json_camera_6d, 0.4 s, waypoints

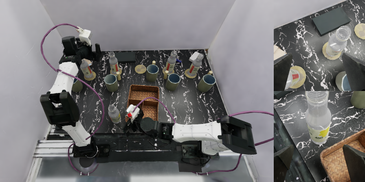R -61 147 731, -81 -32 50, 55 -73 42, 90. L -254 -239 840, 37 -55 75, 92 32 -21, 90. Camera 853, -1 -50 -86
{"right": {"position": [-0.061, 0.147, 0.731], "rotation": [-0.229, -0.611, -0.758, 0.546, -0.725, 0.420], "gripper": 0.090}, "left": {"position": [-0.254, -0.239, 0.840], "rotation": [0.125, -0.766, -0.630, 0.922, 0.325, -0.212], "gripper": 0.090}}

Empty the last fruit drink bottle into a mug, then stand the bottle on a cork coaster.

{"right": {"position": [-0.125, 0.122, 0.776], "rotation": [-0.233, -0.612, -0.756, 0.550, -0.724, 0.417], "gripper": 0.091}, "left": {"position": [-0.255, -0.239, 0.840], "rotation": [0.125, -0.766, -0.630, 0.922, 0.325, -0.212], "gripper": 0.090}}
